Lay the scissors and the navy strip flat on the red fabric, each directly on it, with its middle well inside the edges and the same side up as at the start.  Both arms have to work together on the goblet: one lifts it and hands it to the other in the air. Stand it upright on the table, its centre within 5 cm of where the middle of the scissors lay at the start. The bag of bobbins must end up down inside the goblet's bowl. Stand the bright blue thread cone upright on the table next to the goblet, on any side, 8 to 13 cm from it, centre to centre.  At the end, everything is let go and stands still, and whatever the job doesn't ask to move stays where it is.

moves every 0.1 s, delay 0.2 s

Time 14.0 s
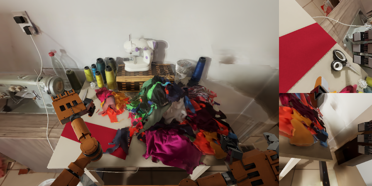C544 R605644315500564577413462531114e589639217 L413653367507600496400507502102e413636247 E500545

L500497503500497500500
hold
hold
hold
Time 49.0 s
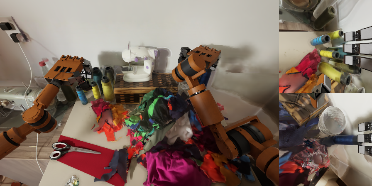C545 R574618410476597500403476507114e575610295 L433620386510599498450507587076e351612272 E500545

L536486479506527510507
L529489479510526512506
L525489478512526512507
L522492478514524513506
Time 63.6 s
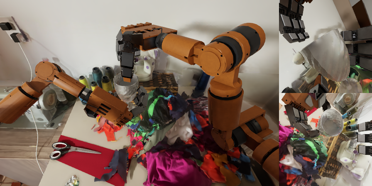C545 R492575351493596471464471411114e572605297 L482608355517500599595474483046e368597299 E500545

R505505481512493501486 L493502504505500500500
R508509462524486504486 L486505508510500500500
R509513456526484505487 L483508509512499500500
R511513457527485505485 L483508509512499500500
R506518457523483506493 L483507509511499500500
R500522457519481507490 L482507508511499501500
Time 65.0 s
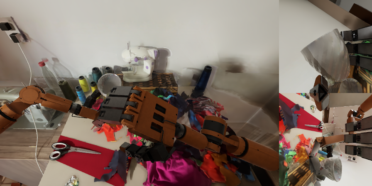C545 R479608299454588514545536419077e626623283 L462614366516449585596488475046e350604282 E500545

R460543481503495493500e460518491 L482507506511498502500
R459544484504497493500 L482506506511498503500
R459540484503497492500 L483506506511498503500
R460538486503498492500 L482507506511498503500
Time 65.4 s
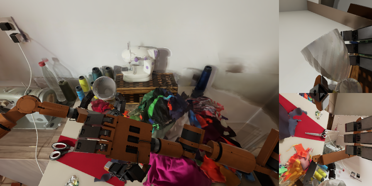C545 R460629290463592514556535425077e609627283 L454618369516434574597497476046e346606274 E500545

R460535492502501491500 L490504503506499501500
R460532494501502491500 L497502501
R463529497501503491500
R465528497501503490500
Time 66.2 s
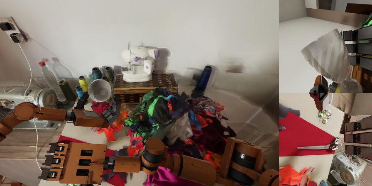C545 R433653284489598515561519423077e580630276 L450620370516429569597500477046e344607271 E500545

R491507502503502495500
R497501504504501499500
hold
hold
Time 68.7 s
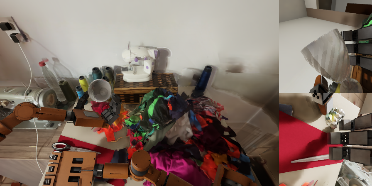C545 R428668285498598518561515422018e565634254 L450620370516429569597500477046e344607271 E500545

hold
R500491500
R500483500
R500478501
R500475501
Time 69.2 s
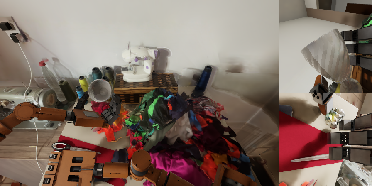C545 R428664285497599517560515422018e566633256 L450620370516429569597500477046e344607271 E500545

R500485502
R500497503e497501494
Re497501492
hold
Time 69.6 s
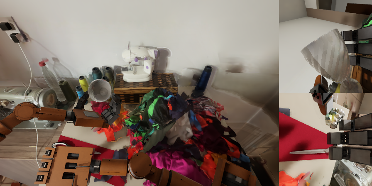C545 R428658285498598518560515422018e567633258 L450620370516429569597500477046e344607271 E500545

hold
hold
R516485505502502504500
R532470511504504507500
R537468514505504508500
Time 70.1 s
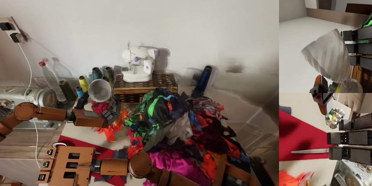C545 R430655285495598519560518422018e570635257 L450620370516429569597500477046e344607271 E500545

R538470516506504508500
R537469515505505508500e530510487
R535468516505506508500e527508486
R531465518506507508500
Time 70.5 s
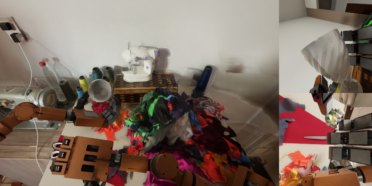C545 R446640292485595528551532420018e584639254 L450620370516429569597500477046e344607271 E500545

R528463520506508507500
R527462521507508507500
R526463523508509506500
R523463523507510506500
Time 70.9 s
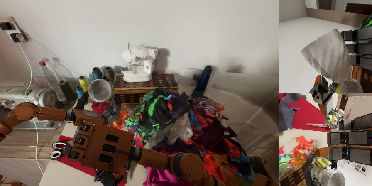C545 R458624300478589540538545419018e592642250 L450620370516429569597500477046e344607271 E500545

R521462523508510506500
R515462527508510505500
R509463531509511504500
R504463533510512503500
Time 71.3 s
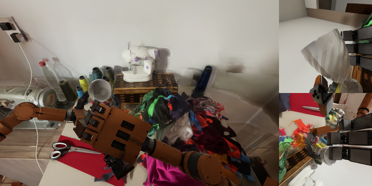C545 R467608310477582552522557421018e593642249 L450620370516429569597500477046e344607271 E500545

R500464534509512502500
R495472534508511501500
R492480533507509501500e489491529
R488490531506506500500e501488544
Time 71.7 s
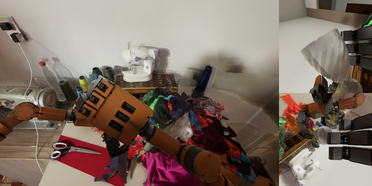C545 R467593325485573566506568427018e586639254 L450620370516429569597500477046e344607271 E500545

R486497530505505499500
R484500529503504499500
R484500530503504498500
R492499519503503499500
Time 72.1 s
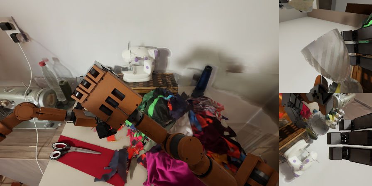C545 R461591338492568572501573431018e585634270 L450620370516429569597500477046e344607271 E500545

R499497506
Re498502496
Re498503495
hold
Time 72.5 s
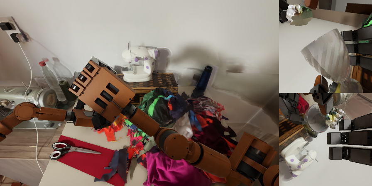C545 R459591343494567574500574433018e586628281 L450620370516429569597500477046e344607271 E500545

hold
hold
R500506508
R500511515
R501510520
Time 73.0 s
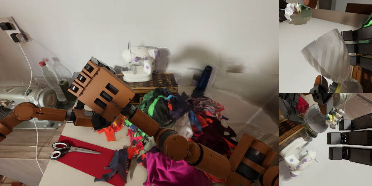C545 R458592344493568573500573432018e587626283 L450620370516429569597500477046e344607271 E500545

R500510519
R500509514e499498502
R500507511e496504495
R500506509
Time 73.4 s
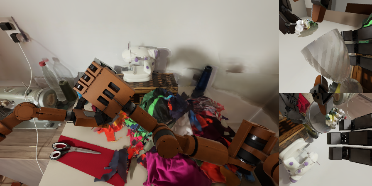C545 R459597352494567574500574432018e589621291 L450620370516429569597500477046e344607271 E500545

R500505506
R500504503501500500506
R500502501501500500506e495508490
R500501500500500500510e494511485
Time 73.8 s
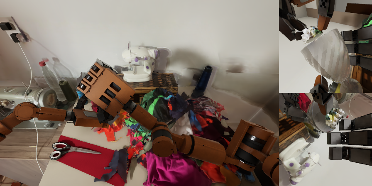C545 R459599354494567574500574433023e589622290 L450620370516429569597500477046e344607271 E500545

R500502500500500500511
R500501499500500500511
R501501499500501500511e497506491
R501502499500500500512e496507490
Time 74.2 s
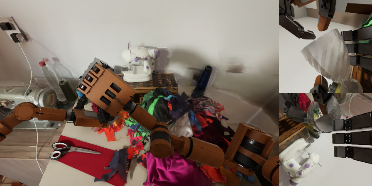C545 R459600354494567574499574433042e587624287 L450620370516429569597500477046e344607271 E500545

R500501499501500500510
R500501500501500499505
R500501499500500500505
Re498504495
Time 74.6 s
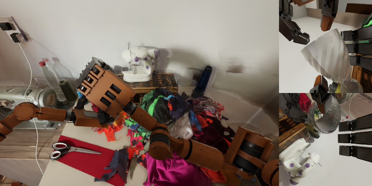C545 R459600354494567574500575433057e587625285 L450620370516429569597500477046e344607271 E500545

hold
hold
hold
hold
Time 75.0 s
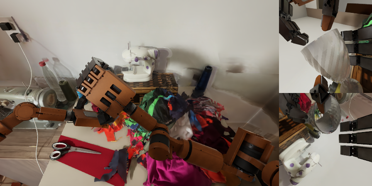C545 R459600354494566575499575434058e586626284 L450620370516429569597500477046e344607271 E500545

hold
R501491491
R502483483
R506481482
R510482485
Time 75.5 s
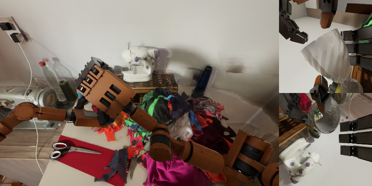C545 R459597350494566575499575434058e586628281 L450620370516429569597500477046e344607271 E500545

R519485493 L494503501497499500500
R527487500 L488506502494499499500
R534488507 L478511502490499498500
R537489510 L470514502486498498500
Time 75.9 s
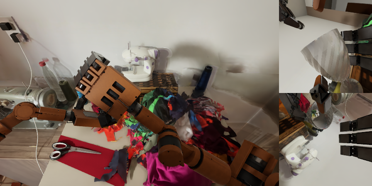C545 R466589346494566575499575433058e589632275 L448621370515432572597498478046e343606270 E500545

R539489510 L467516502484497497500
R539490510 L466516501483496497500
R539489511 L466516500483496497500
R539489510 L466516499484497497500
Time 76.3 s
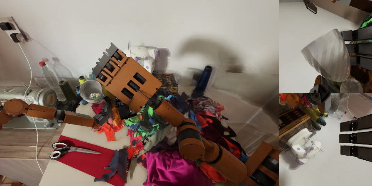C545 R483585350494567574499575433058e600632276 L434628371509450586598490484046e339602268 E500545

R522494506 L466516499485496496500
R506499503 L466516499485496496500
L466516497484496496500
L465515497485495496500
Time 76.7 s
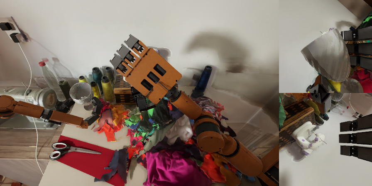C545 R493581353495566575499575434058e609630278 L419635371502471596598482493046e335598267 E500545

L465514497486495495500e498501496
L465514497485495495500e500502497
L481509497491497497500
L496503498
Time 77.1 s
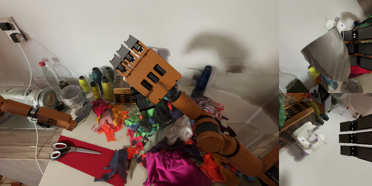C545 R493581353495566575499575434058e609630278 L404641370493494600597475506046e334597266 E500545

hold
hold
hold
L500506500501500500500
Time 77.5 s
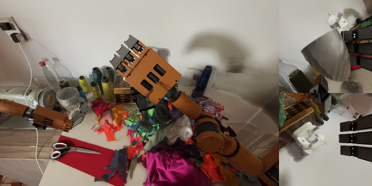C545 R493581353495566575499575434058e609630278 L402642369492497600596475507046e334598265 E500545

L500512500502501500500
L499514500
L499514500501500499500
L500510500
L500507499
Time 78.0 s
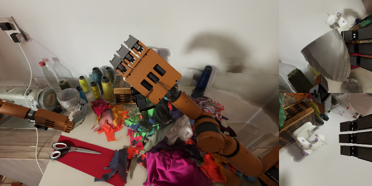C545 R493581353495566575499575434058e609630278 L402646369493493600596474505046e335599265 E500545

L500505500
L500505500
L499503500
L499502500
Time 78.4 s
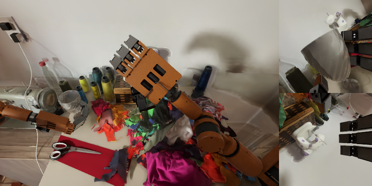C545 R493581353495566575499575434058e609630278 L403648370493492600596473504046e336601265 E500545

L498502499499500500510
L497501499499500500510
L497501500500500500508
L497501500500500500509
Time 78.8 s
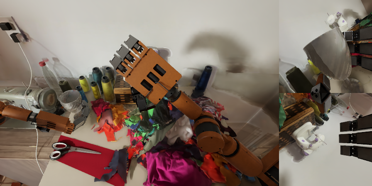C545 R493581353495566575499575434058e609630278 L402648370493493600596473504055e336601265 E500545

L496501499499500500508
L496501499500500500508
L496501500500500501510
L496501500499500501510
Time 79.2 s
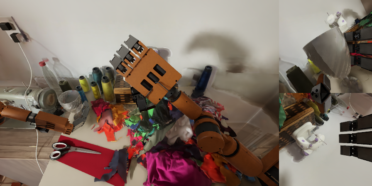C545 R493581353495566575499575434058e609630278 L401649369494493600596473504069e336601265 E500545

L497500499500500500512
L497500499500499500511
L496501500499499500513
L496501500499500500511
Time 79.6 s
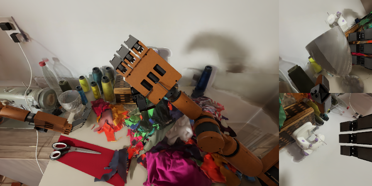C545 R493581353495566575499575434058e609630278 L399648370494492600596473504090e335600265 E500545

L498501499
hold
hold
hold
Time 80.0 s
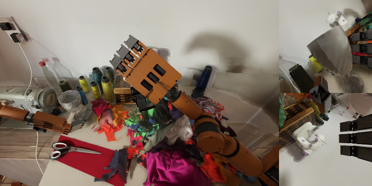C545 R493581353495566575499575434058e609630278 L399649369493493600596473505100e335600264 E500545

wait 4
L500501493
L501501485
L501500480
L501499479
L501495475
